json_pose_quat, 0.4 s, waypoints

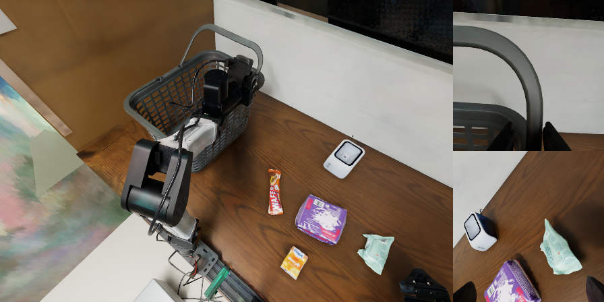R 244 -243 210, 86 1 -51, -35 -71 -61, 75. L 460 364 331, 100 -1 -1, -1 -100 2, 22. Camera -30 69 755, 44 36 -83, 63 -78 0
{"right": {"position": [0.244, -0.243, 0.210], "rotation": [0.193, -0.803, 0.329, -0.458], "gripper": 0.075}, "left": {"position": [0.460, 0.364, 0.331], "rotation": [0.010, 0.710, 0.006, 0.704], "gripper": 0.022}}

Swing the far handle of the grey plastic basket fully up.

{"right": {"position": [0.245, -0.243, 0.210]}, "left": {"position": [0.463, 0.363, 0.334], "rotation": [0.006, 0.809, -0.011, 0.588], "gripper": 0.036}}
